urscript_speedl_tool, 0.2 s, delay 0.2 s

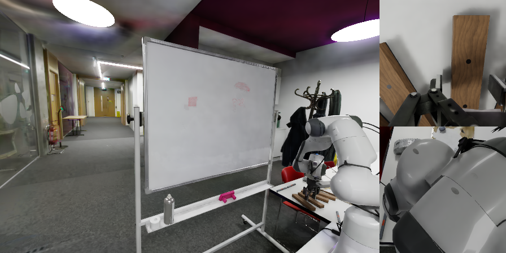R 922 650 1047, 0 100 0, -97 0 -26, 66. Camera 665, 1 13 99, 100 -4 0

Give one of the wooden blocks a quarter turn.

speedl(in_tool([0.000, 0.000, 0.000, 0.00, 0.00, 0.00]), a=5)
rq_move(180)
